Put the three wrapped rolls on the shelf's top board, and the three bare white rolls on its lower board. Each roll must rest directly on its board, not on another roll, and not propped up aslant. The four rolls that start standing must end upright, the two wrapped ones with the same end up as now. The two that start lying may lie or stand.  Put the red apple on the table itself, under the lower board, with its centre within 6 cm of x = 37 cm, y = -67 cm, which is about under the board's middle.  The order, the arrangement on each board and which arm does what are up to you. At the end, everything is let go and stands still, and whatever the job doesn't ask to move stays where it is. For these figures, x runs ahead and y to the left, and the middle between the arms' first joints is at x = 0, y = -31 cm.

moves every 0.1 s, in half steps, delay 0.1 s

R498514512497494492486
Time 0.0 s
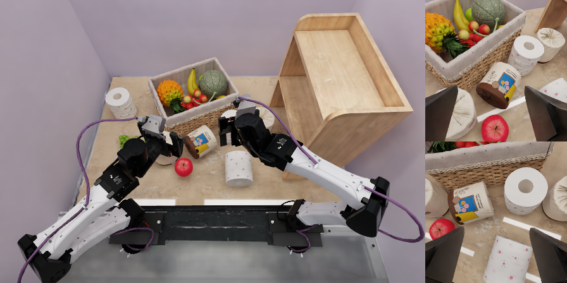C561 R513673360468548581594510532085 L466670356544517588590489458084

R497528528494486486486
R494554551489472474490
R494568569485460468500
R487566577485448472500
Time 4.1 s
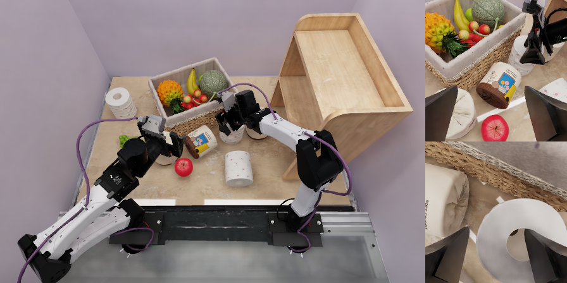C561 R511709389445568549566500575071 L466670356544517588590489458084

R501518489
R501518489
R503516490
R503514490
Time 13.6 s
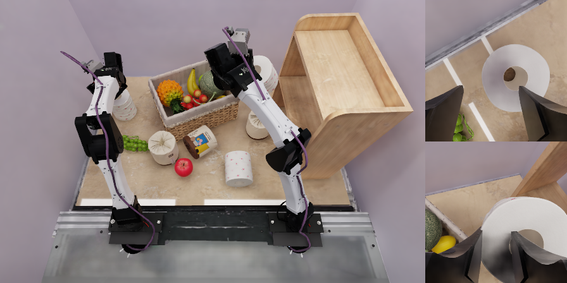C561 R531648410551528582586473456032 L386697418437568536550501586070

R525498504501506498490
R550498508501512498490
R571498510501516498490
R587494511502520501490
R595484509505522503490
R592474505507522504490
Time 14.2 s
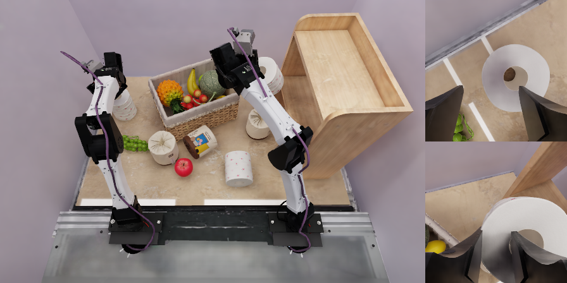C561 R539652413556529577582470451032 L386697418437568536550501586070

R588474500507520504490
R585478501506520501490
R588480500506520501490
R589482501504522500490
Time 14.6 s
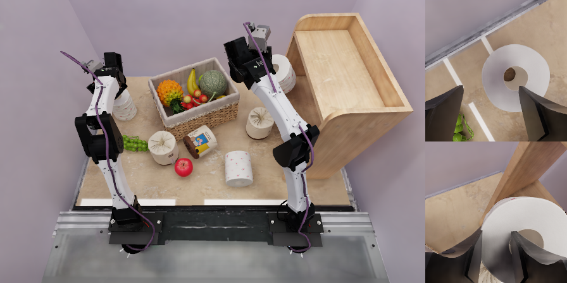C561 R551651415563529572577472443032 L386697418437568536550501586070

R580486501505520503490
R572490501505516503490
R550500499503512504490
R535510498501506503490
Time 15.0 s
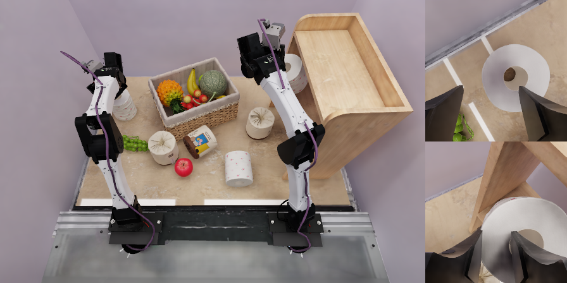C561 R562651417570529566572472436032 L386697418437568536550501586070

R520510497
R513514496
R511498497504502505490
R511492497506502505490
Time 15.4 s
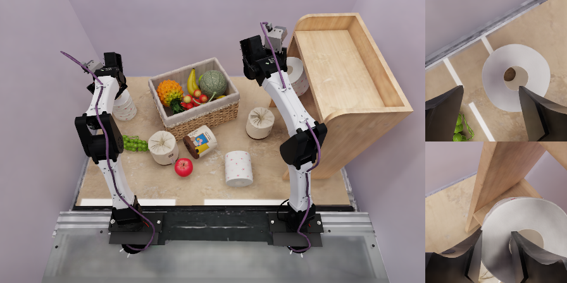C561 R564655417571530564571471436032 L386697418437568536550501586070

R511492497
R511492497
R511492497
R511492497
R509492496
R508492497
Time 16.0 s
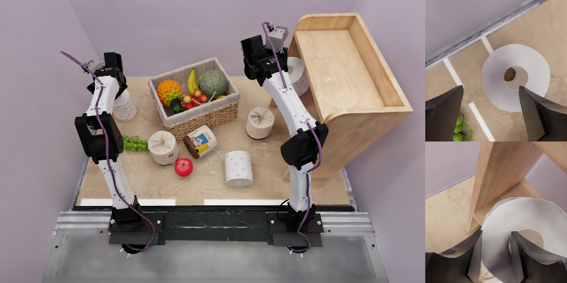C561 R565655417570530564571473435032 L386697418437568536550501586070

R504494497
R503496499
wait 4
R497498501499500497540
R495500504499500497540
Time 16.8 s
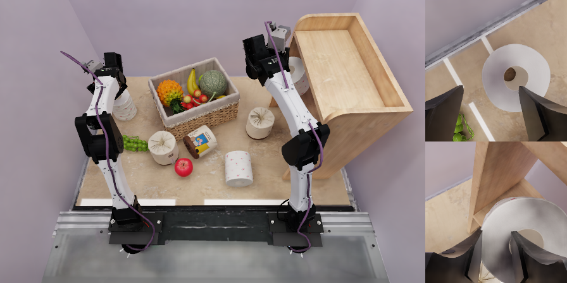C561 R565654417570530565571475435033 L386697418437568536550501586070

R500496509499500497537
R506494514
R503478511
R500472509500500496500
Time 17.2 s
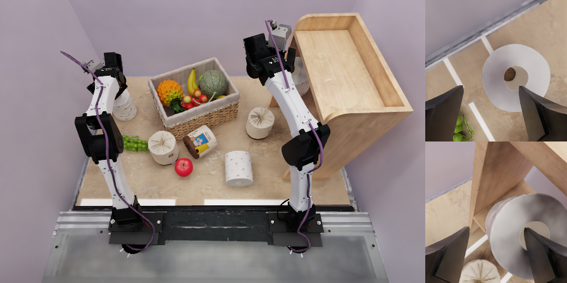C561 R566652417570529565571476434071 L386697418437568536550501586070

R487476500497500492500
R474494493491500486500
R460508486486500479500
R447510477486498475500
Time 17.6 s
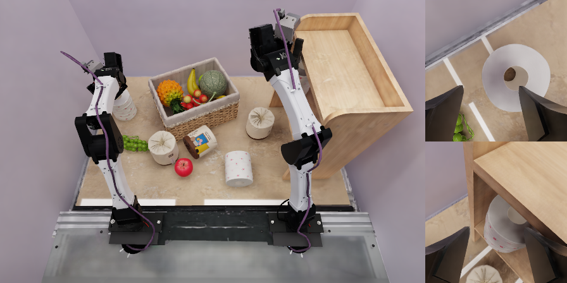C561 R567641416570525567571483432071 L386697418437568536550501586070

R429554472474488477500
R419594469463478481500
R428624465461472493500
R436636462462470507500
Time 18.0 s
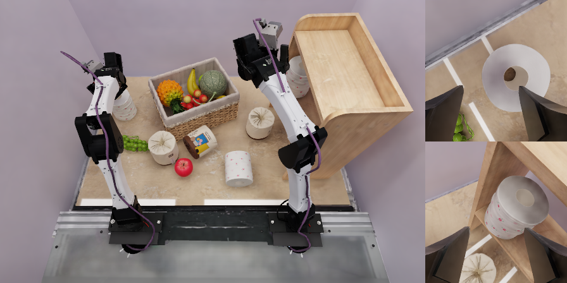C561 R557648411569526568572468439071 L386697418437568536550501586070

R442644468468470526500
R441648471474472541500
R438658477478478552500
R437664478481482558500
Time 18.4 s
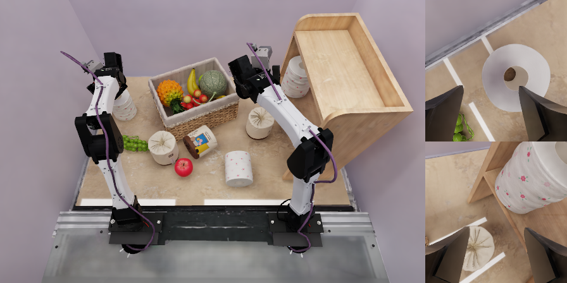C561 R553669404558542569581463454071 L386697418437568536550501586070

R438656486487488563500
R440650489490494567500
R445618496495498561500
R453592503498502555500
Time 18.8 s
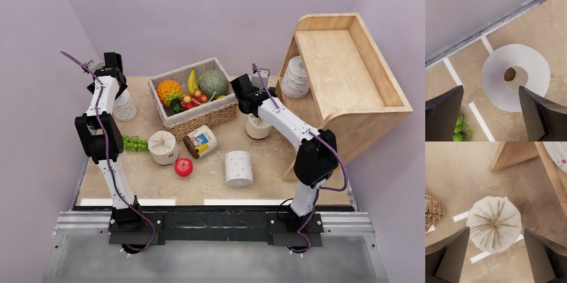C561 R547691399542560568590480461071 L386697418437568536550501586070

R461556507500500538500
R468530506500500527500
R475516505501498516500
R483514502499498511500
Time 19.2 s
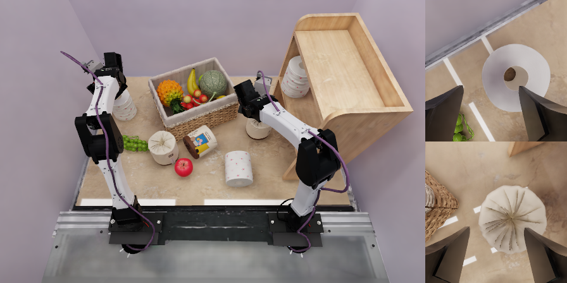C561 R544699399533566567592495460071 L386697418437568536550501586070

R487514500496498507500
R489518499495500506500
R493518496494500503500
R495516497
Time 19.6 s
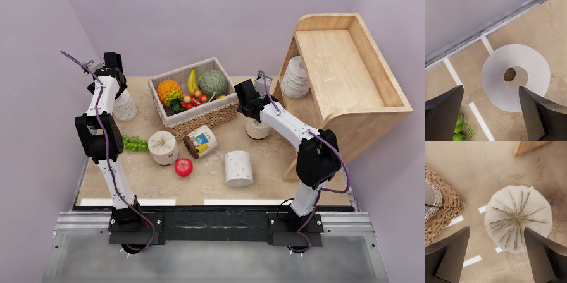C561 R542698399530567568592500460071 L386697418437568536550501586069

R497514496
R499514497
R501514498
R500512500
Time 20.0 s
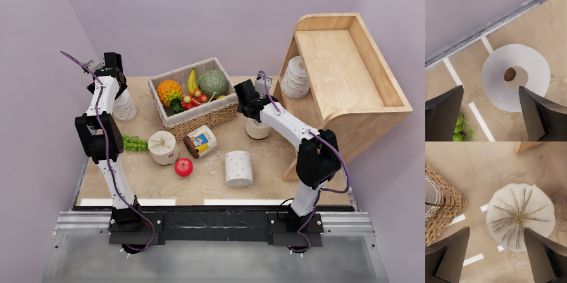C561 R542699399529567568592501460071 L386697418437568536550501586070

R500508500
hold
R499494502
R498492504
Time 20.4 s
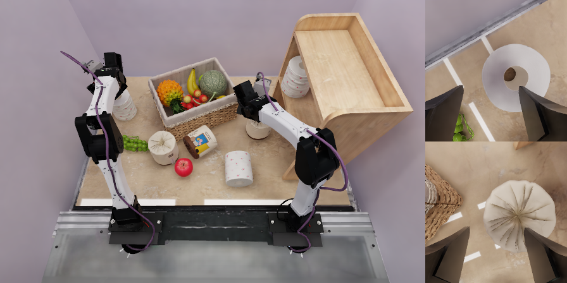C561 R542701399530569566592498460071 L386697418437568536550501586070

R498492504
R498492504
R499496502
hold
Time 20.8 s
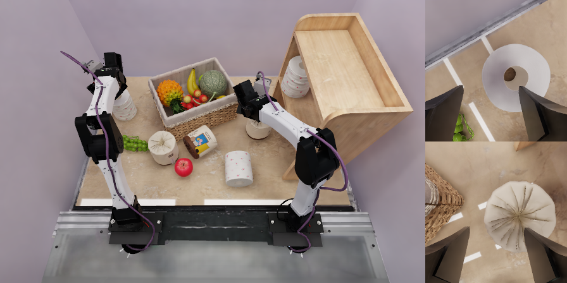C561 R542700399530569566592499460071 L386697418437568536550501586070

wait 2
R505518512
R510538523
R512554529
R516568531
R514568521
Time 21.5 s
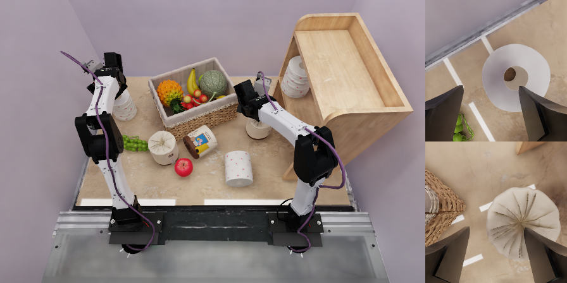C561 R543703402530568567591499459071 L386697418437568536550501586069

R509558518
R503540511
R501526507
R502520501
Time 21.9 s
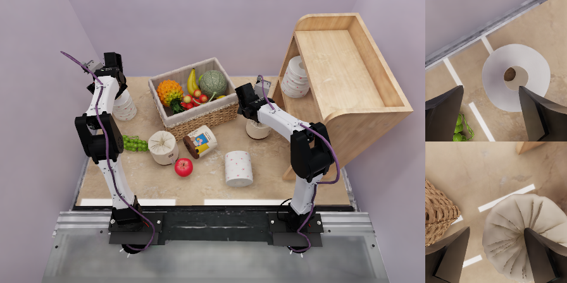C561 R544709405531568567591499459071 L386697418437568536550501586070

R503520499
R504522497
R505522496
R505520496
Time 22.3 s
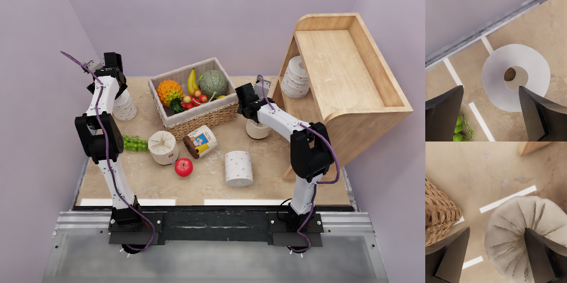C561 R544710405530568567591500460071 L386697418437568536550501586069

R502514496
R500506500
hold
hold
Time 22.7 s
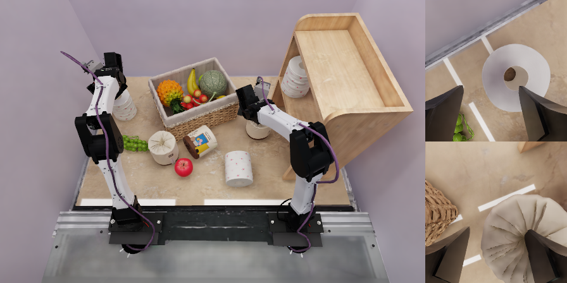C561 R544712405530568567592499460071 L386697418437568536550501586069

hold
hold
R501500498500500500460
R501500498500500500460
R501502498500500500460
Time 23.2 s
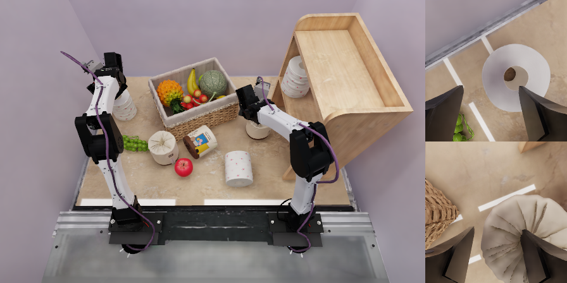C561 R545712405530568567592499460048 L386697418437568536550501586069

R498500499500500500463
R498500499500500500465
R498500499500500500465
R498500499500500500465
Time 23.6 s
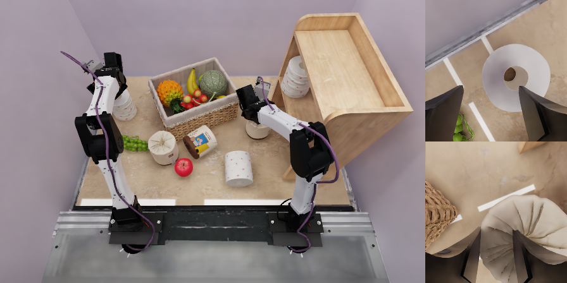C561 R545712405530568567592499460037 L386697418437568536550501586069

hold
R498482499
R498464499
R490432493501496498490
R480400487502492496490
R465360477505482494490
R447326468512470490490
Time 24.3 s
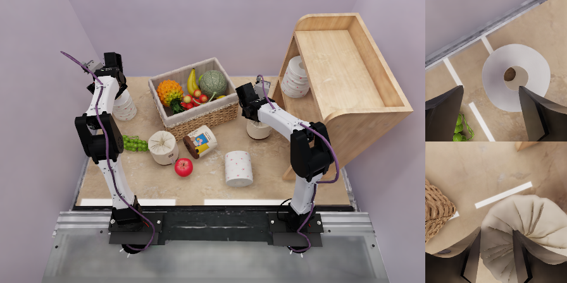C561 R544709403530570564592496462037 L386697418437568536550501586069

R444298460517462489490
R456284455520460488490
R473282457522460489490
R484288458523462490490
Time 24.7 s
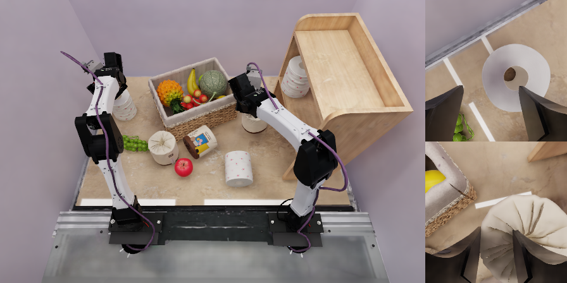C561 R534688399521566572597494478037 L386697418437568536550501586069

R490296459526462493490
R492298460528460499490
R495294461533460506490
R499288463537460510490
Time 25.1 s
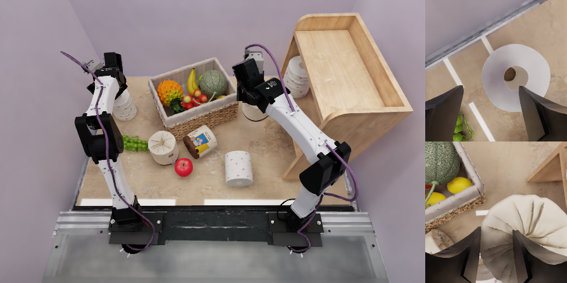C561 R531663395509559580600493495037 L386697418437568536550501586069

R504284466545460514490
R511284470548462516490
R520284474553462514490
R531282480557462512490
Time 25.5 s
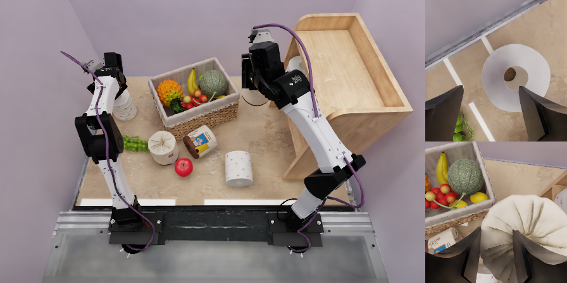C561 R530639392490547588599499512036 L386697418437568536550501586069

R541282481565464505490
R546278481571464498490
R546296481571468489490
R544302480573472486490
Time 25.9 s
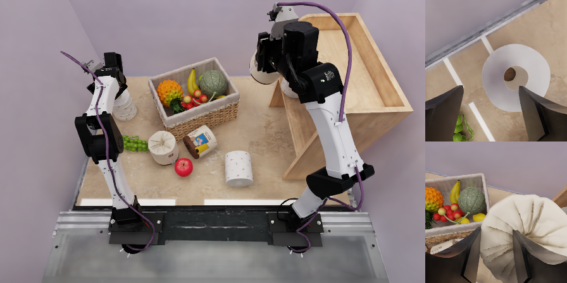C561 R537617393477528593597496525036 L386697418437568536550501586069

R524348483558478488490
R506392485543484491490
R494420486533488497490
R494432490527492500490
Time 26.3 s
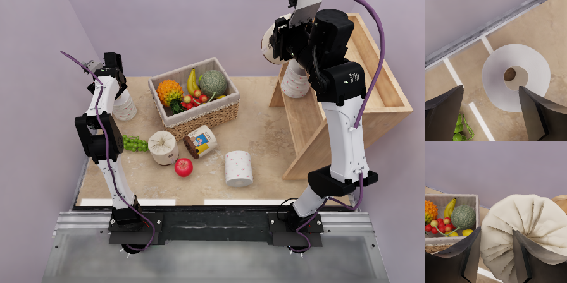C561 R542603392471514595594486531036 L386697418437568536550501586069

R497432492526494502490
R498434490525494504490
R498436490525496504490
R501444489522498505490
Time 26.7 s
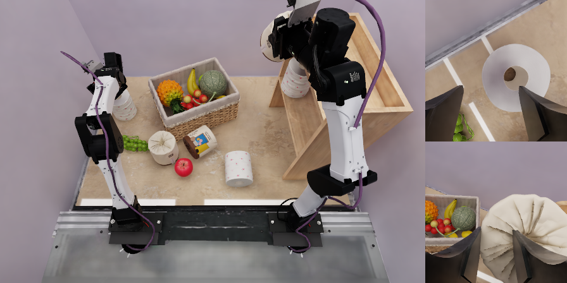C561 R541601392468511594593483533036 L386697418437568536550501586069

R503456490516500504490
R506468488512500504490
R505478487507500504490
R504488488
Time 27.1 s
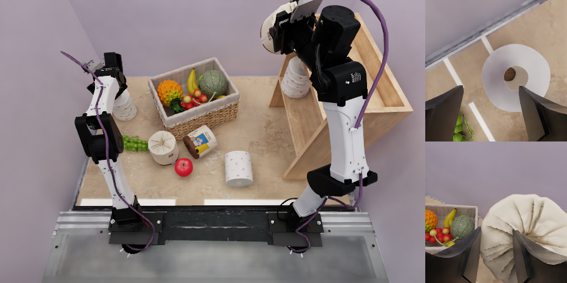C561 R541596392468504595593482533036 L386697418437568536550501586069

R502498492
R500510500
R499516506494500499490
R497520510494500499490
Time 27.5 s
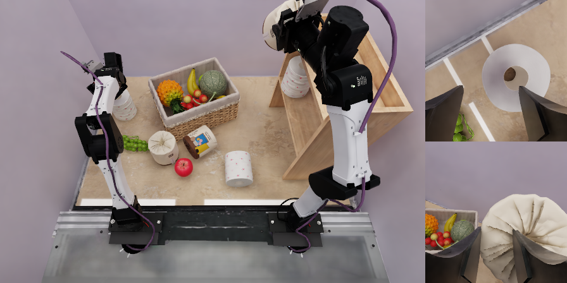C561 R542593390467500595593482532036 L386697418437568536550501586069

R495518509494500499490
R496518507494500499490
R497512505
R499512506
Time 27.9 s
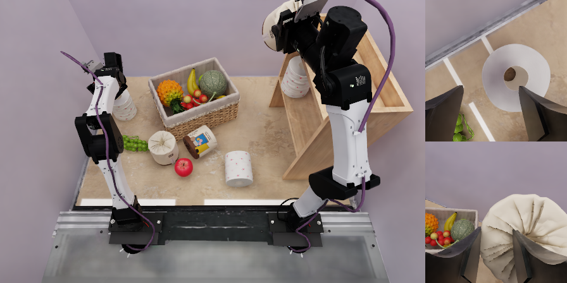C561 R542593390467501595593482532036 L386697418437568536550501586069

R499512506
R497512505
R497510505
R497510505
R499508506
R501504503
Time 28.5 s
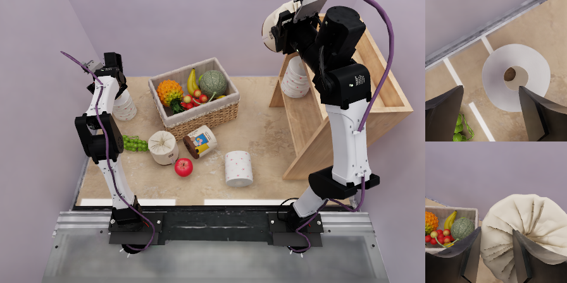C561 R541595391467502595593482532036 L386697418437568536550501586069

hold
hold
hold
R524498501500504500490 L495518504
R547498504500510500490 L491536509
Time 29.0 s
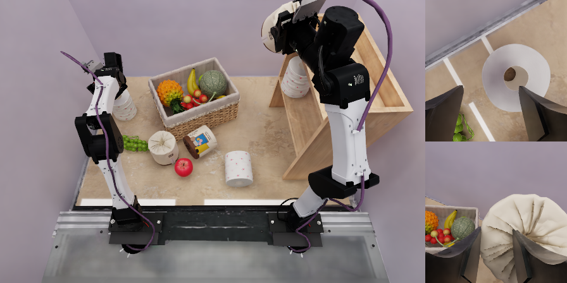C561 R541595391467503594593482533036 L386698418437568536550501586069

R569496506500514500490 L485554512
R577496504500514500490 L480564517
R575494499502512501490 L477556518
R573490495502512501490 L476546517
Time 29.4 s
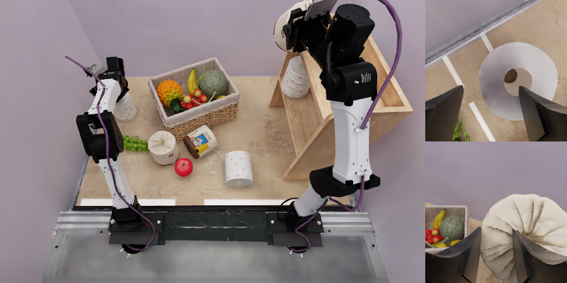C561 R552596394475504597595483525036 L385705419437569535550502587069

R570486491504510500490 L478534516
R570476487506510501490 L482532513
R571474485509510500490 L488526510
R571474485509510500490 L492522507
